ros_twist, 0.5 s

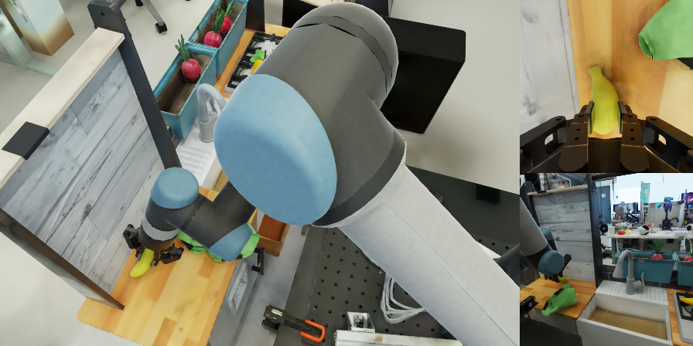R 667 106 404, 32 23 -92, -94 -5 -34, 25. Camera 314 304 1227, 20 -51 -83, -93 -37 0

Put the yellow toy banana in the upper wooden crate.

twist: {linear: {x: -0.024, y: -0.027, z: 0.091}, angular: {x: 0.03, y: 0.03, z: -0.12}}
gripper: {position: 0.000}
